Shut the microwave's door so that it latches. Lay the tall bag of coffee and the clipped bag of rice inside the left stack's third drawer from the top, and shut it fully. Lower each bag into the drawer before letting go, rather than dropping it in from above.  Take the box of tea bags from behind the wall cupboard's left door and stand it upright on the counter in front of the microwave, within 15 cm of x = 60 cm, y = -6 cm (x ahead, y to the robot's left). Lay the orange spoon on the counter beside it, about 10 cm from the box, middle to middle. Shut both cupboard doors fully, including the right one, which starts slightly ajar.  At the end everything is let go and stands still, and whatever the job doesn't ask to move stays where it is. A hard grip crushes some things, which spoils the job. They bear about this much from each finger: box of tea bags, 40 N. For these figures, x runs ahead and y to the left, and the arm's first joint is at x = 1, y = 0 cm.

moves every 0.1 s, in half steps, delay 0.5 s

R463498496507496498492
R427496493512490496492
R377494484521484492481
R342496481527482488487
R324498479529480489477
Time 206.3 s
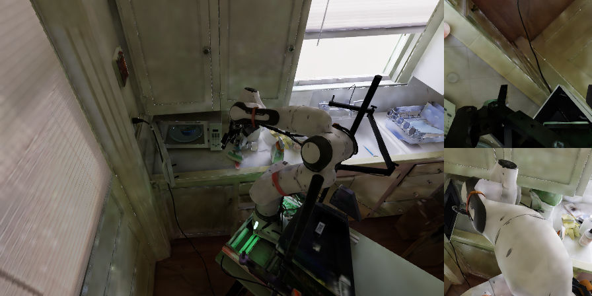C544 R509725492468594491445474420087e595641400

R316500483530478487487
R317502488529478489475
R317504494529476489483
R315510498529476489473
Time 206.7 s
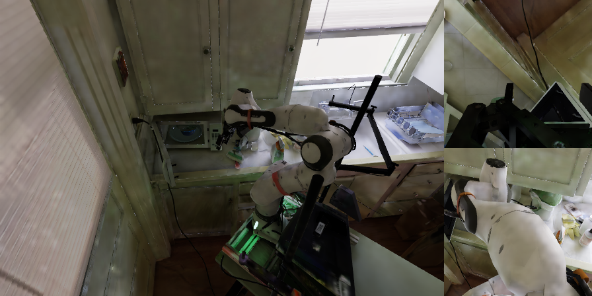C544 R499724491470595496450481416071e593639403

R313512499529474489480
R310520500528472490474
R308524502526472492483
R312536507524470491474
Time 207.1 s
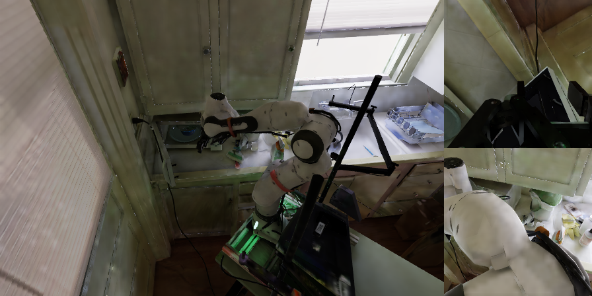C544 R472724485474596507460496408050e582634410

R315544512524468491481
R337554520522468490489
R359560525520468492500
R395558531516472490500
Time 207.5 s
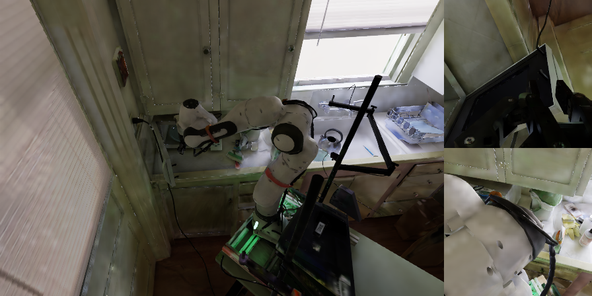C544 R449725482476596517473510404027e566630417

R425552534516472490500
R459540535515474488500
R484530537515476488500
R522520543513476485500
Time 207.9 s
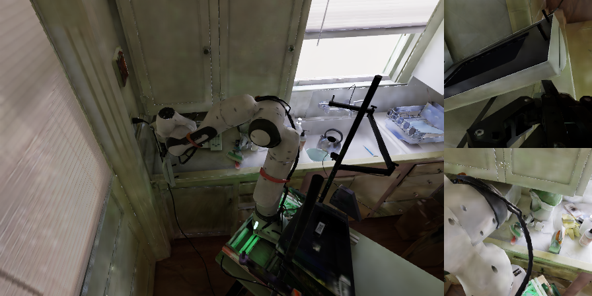C544 R423731482477594525492524403000e544632427

R553514551514478484500
R585508560515478482500
R611506560515480480500
R630498560516478478500
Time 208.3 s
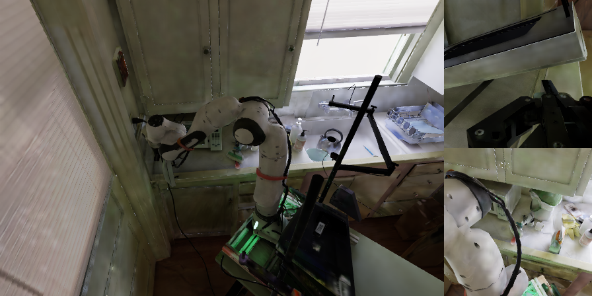C544 R413740485479593529506531405000e532636433

R641494559516478476500
R639490563516478476500
R635488568518478477500
R627486574518476477500
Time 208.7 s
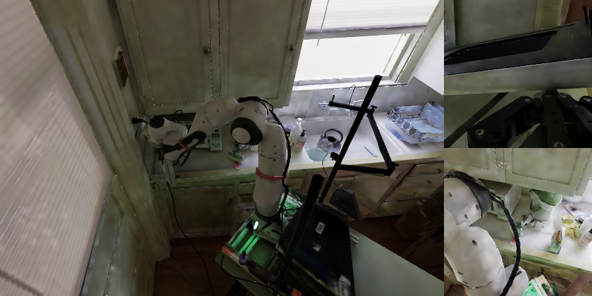C544 R418744492483593532518535408000e531637434

R620488578518476477500
R609488585516476476500
R598488592516476478500
R586488598516474478500
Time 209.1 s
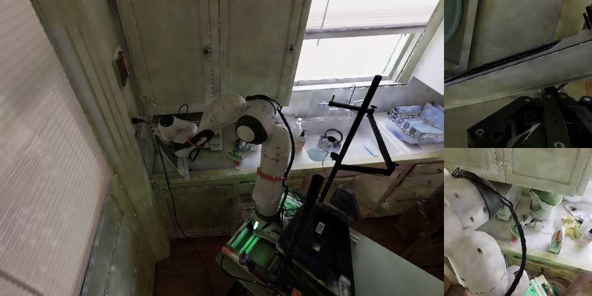C544 R434745503490592538531539413000e537635434

R575490603517474480500
R563492609517474480500
R553496614515474480500
R539500618515474480500
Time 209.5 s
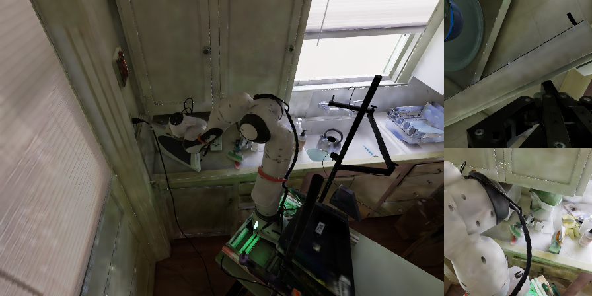C544 R450745516498589545545541421000e542633434

R524500624515474480500
R510502609514476484500
R501502591511478485500
R496500568508482488500
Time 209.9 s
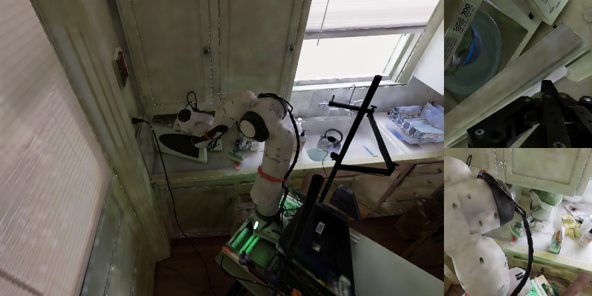C544 R462743532502585553558542430000e543633436

R500500500500500500500
R500500500500500500500
hold
hold
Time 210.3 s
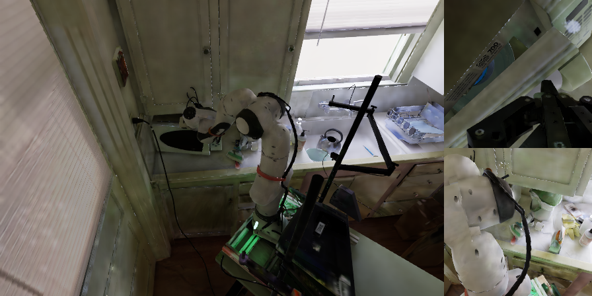C544 R467743546504582558568541438000e541635440

R505496504
R506496506
R506496506
R506496506
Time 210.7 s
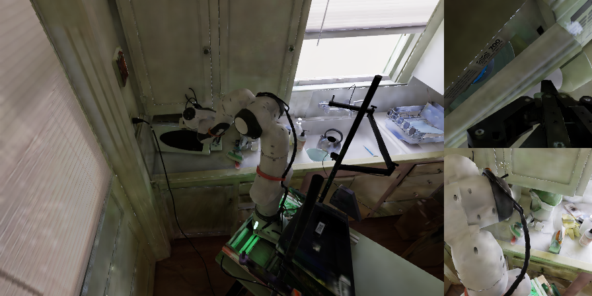C544 R467745546504581558570539441000e540635441

R508494515502500501500
R508494521503498499500
R509494530503498497500
R509492537506496496500
R510492546506494494500
R510492554506492494500
R510490560508492494500
R510490564509490492500
R508488566509490492500
R508488564508490494500
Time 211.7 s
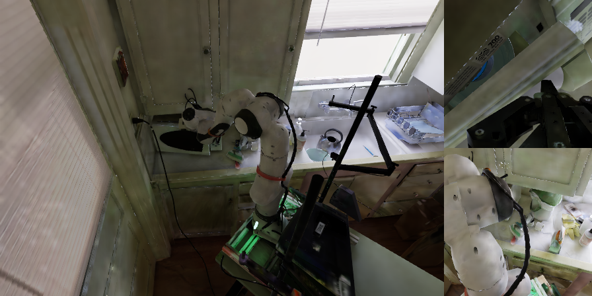C544 R466745546504581558571539441000e540635441

R506488552508492496500
R503490543506492496500
R496496530506492496500
R493498527506492496500
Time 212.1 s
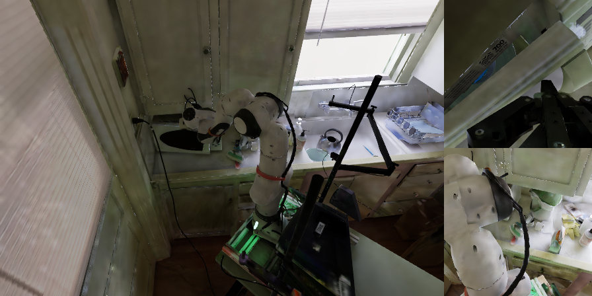C544 R467745548504581559573538443000e539636442

R493498527506490496500
R493496527503492497500
R493496527503492497500
R493496527503494499500
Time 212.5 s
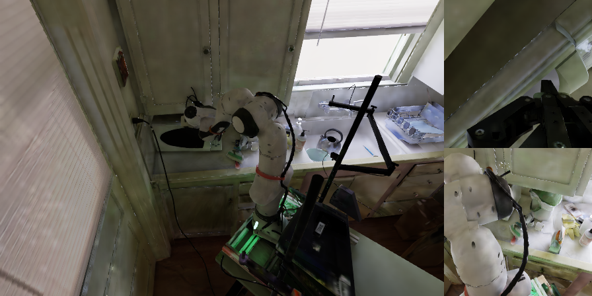C544 R469744555505579561575538445000e538637444

R493496527504494499500
R493496527504496499500
R493496527504496499500
R493496527504496499500
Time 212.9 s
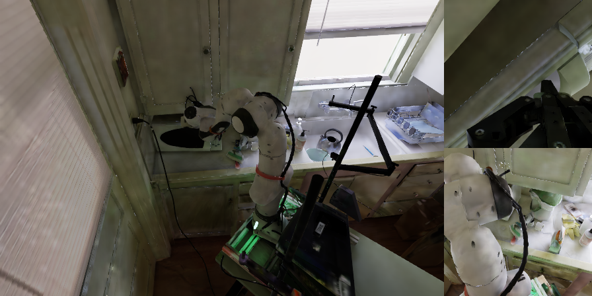C544 R469744555505578562577537447000e538637444

R493496527504496499500
R501498492503486492500
R509498454501478484500
R521510410500468475500
R533520368497464470500
R549536339496460463500
R564546327497456459500
R576562329496456454514
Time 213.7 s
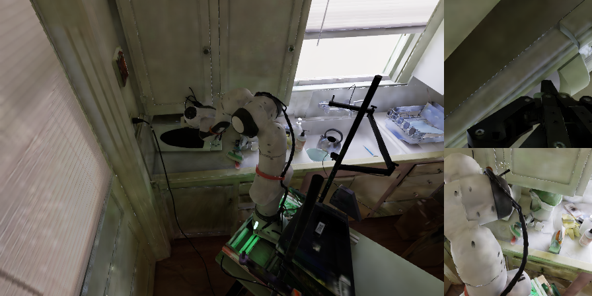C544 R469744555505578562579536449000e538637444

R581574337497454453500
R583586351497454453500
R584592361497454453493
R588602380497454453491
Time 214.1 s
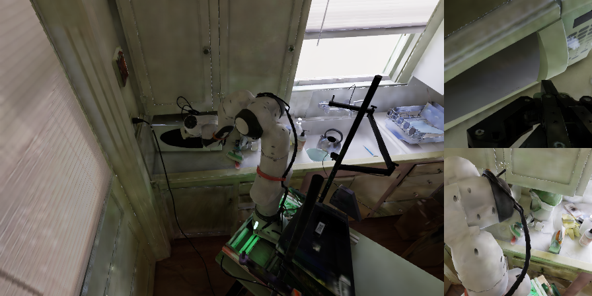C544 R470750540505578562590523464000e541635440

R590608395497454453495
R592620414495454452500
R592632427493454451500
R592644444493456451500
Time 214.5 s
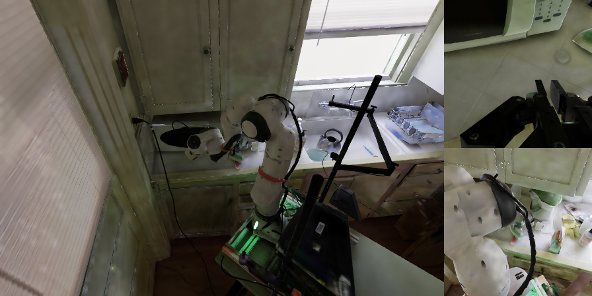C544 R480765517509579561599500485012e544633435

R588652456490456453494
R586658469490458454514
R585664480489458456506
R580668495490460459508
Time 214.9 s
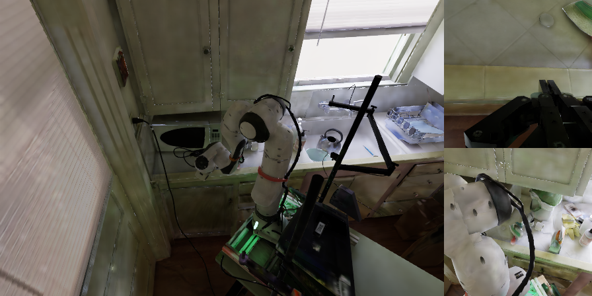C544 R493782501513579560597477510005e540634436

R578674505490460461500
R576680513491462463500
R575686514492462466500
R572690519494464468500
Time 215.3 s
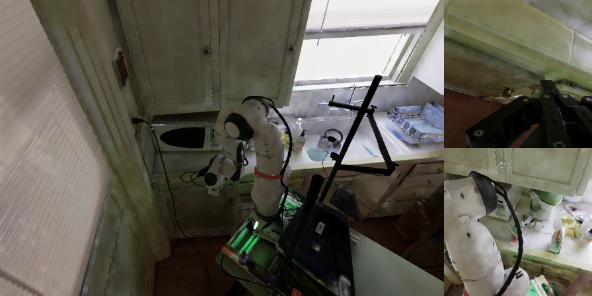C544 R508803493518578559583456533007e526642445

R569694521493464470500
R563696525494466473500
R560698528496466475500
R554698533497464478500
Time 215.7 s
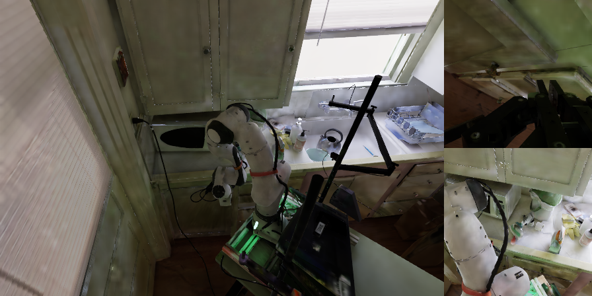C544 R519822492522577559567444549011e511657456

R550698533499464478500
R546692532501464479500
R541684528501466479500
R532656523501470484500
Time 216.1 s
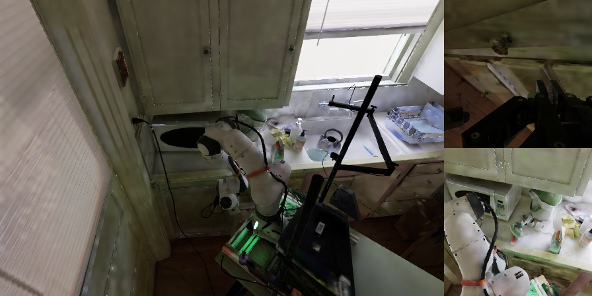C544 R531850495523576561545436562011e498687466

R523630520500474487500
R511586516501482492500
R504548514499488496500e524546510
R497522509501492498500e517518512
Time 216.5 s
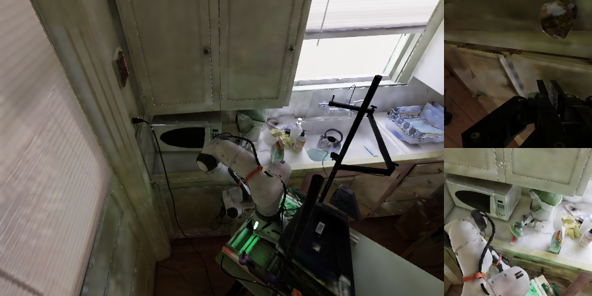C544 R538876499521573565527432568011e495716468

R497506508501494498500
R498502506
hold
hold
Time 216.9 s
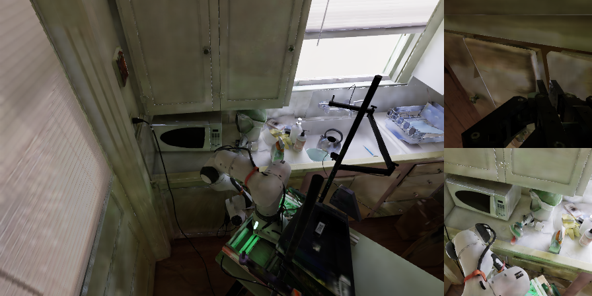C544 R543893501519572567516431570011e497735467

hold
R499500496
R499500497
R499498497
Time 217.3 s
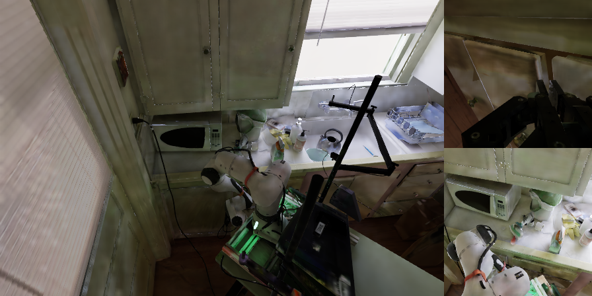C544 R542895502517571568514430570011e498737467

hold
hold
hold
hold
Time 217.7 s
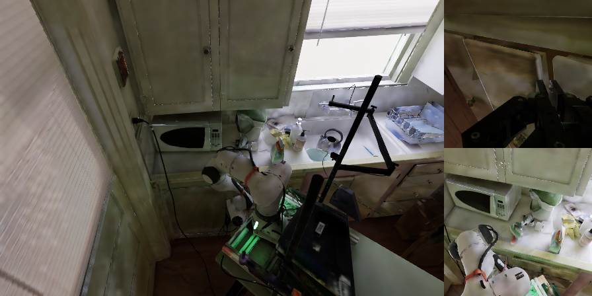C544 R543895502517571568513430570011e499737469

R501506509
R502514520498498499500
R501520523
R504524525
R508528520e529522522
R510532516e532524523
R508532513
R504532512
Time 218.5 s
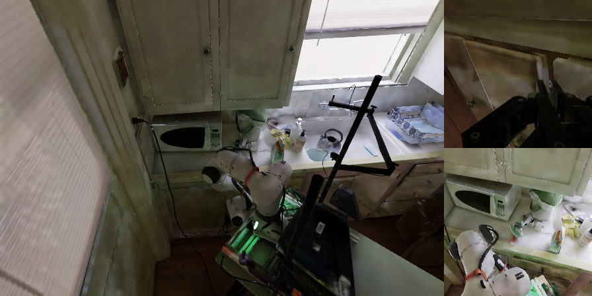C544 R542896502517572568513430570011e499737469

R503532511
R499534508e527528513
R501538504e530532512
R501544498
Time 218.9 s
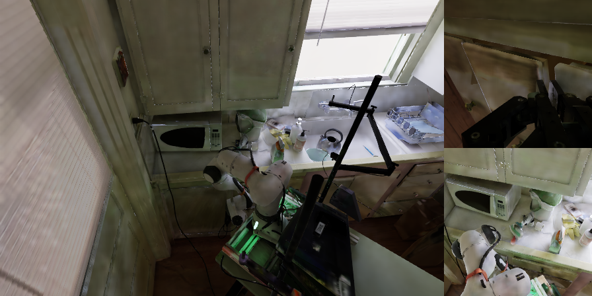C544 R542898504516572568512430571011e502739471

R503544486498502499500
R504546474496502499500
R505546460492504497500e524534504
R506544443491506497500e522532503
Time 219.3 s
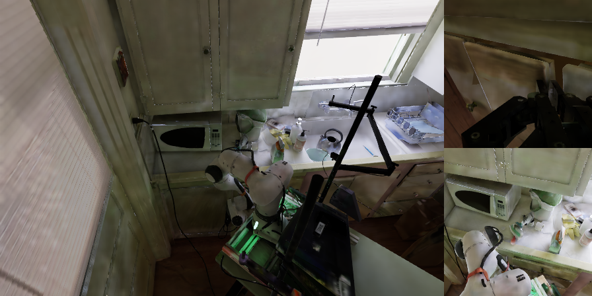C544 R542900505517572568512430571011e504741473

R509544429489508496500
R509544415487508496500
R512544401482508496500
R513544391482508496500
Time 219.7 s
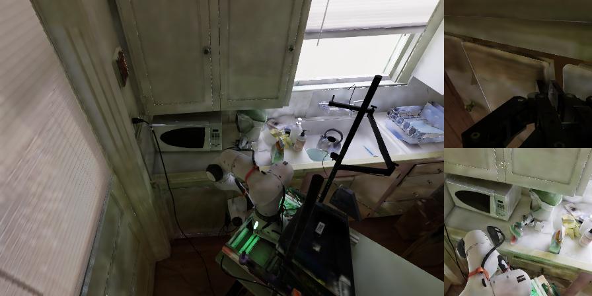C544 R542900505517571569512429570011e506741474

R514544389480508496500
R514544387480510496500
R511544403480508496500
R510544419482506496500
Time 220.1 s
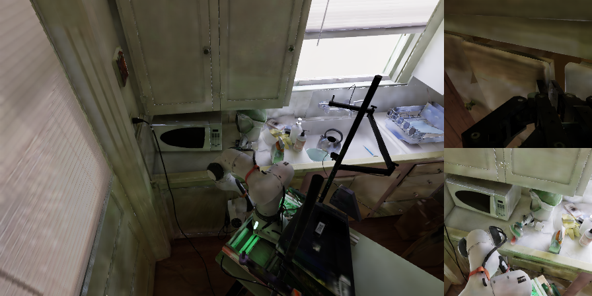C544 R543900503519570569512428569011e507741475

R507544433484504499500
R506544443485504499500e512530496
R507544447485504499500e512530496
R507544447485504499500
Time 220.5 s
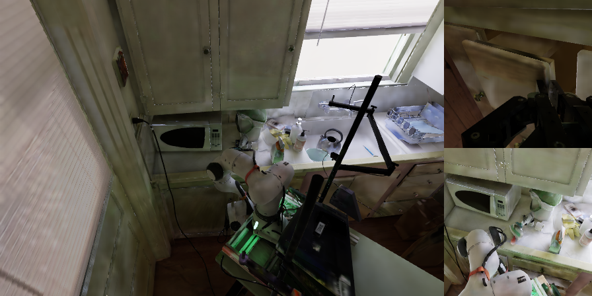C544 R543900496522571568513429570011e506741474

R507544447485504499500
R507544447485504499500
R504526461478498497528
R504506474473492493528
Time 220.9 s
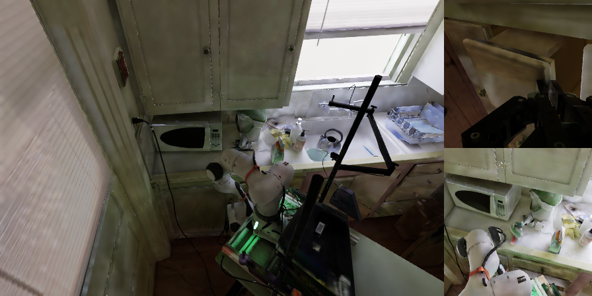C544 R544900493523571567513430570011e506741474

R504496489469488492537
R504484508471486492529
R506484527473486491520
R509488537474484489512
R510506533478486491500
R510526528480488491500e530508523
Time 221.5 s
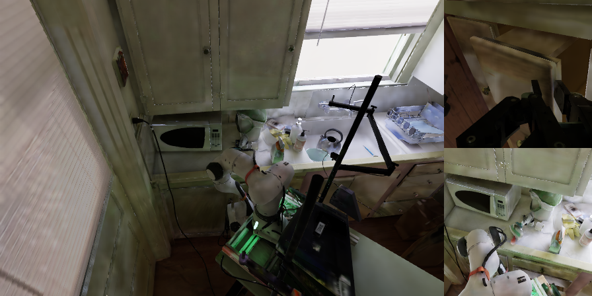C544 R543901492522574563510434574027e507740475

R508544520484492492500e536528518
R509558511484492492500
R511554491483496494500
R510546476481500494500
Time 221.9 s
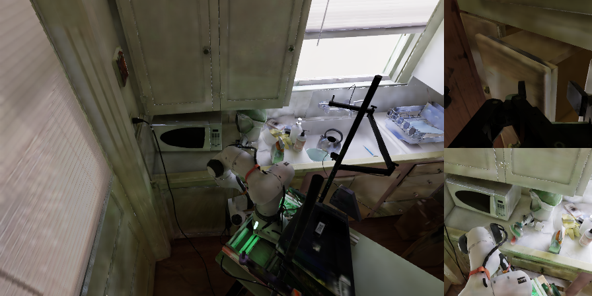C544 R543901496519580557500442582051e508737478

R511532441473504491500
R512520411468508489500
R515510391465514486500e507500504
R518508363456516486500e507500504
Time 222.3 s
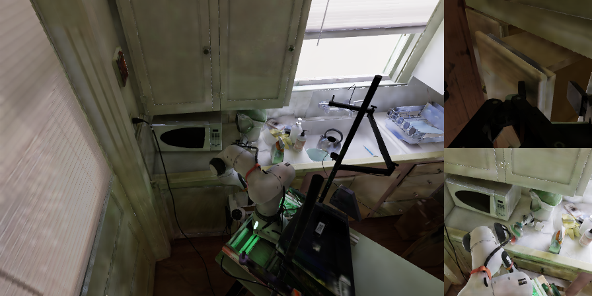C544 R543904499519583552494448585052e511738480

R519506342453518484500
R519504329451518484500
R520502325451520484500
R519500329451518484500e500516494
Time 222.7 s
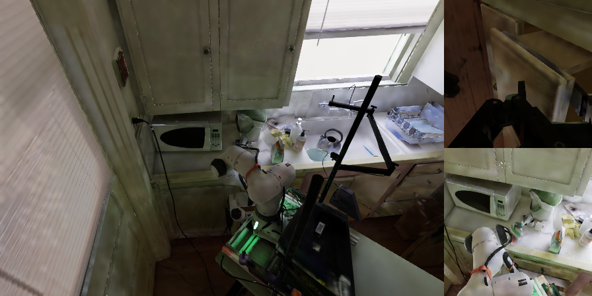C544 R544907495522586545492455589052e513740481

R516500343456516487500e499518491
R514500355460516489500
R511500386467514491500
R509500410475510494500
